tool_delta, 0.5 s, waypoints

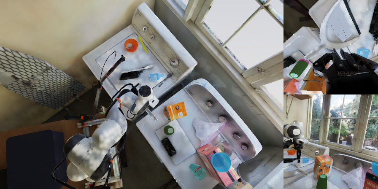R 48 1221 208, 8 100 3, -5 -3 100, 23. Camera 1345, 1 98 20, 100 -1 0

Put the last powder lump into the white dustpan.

R419404532499484474499
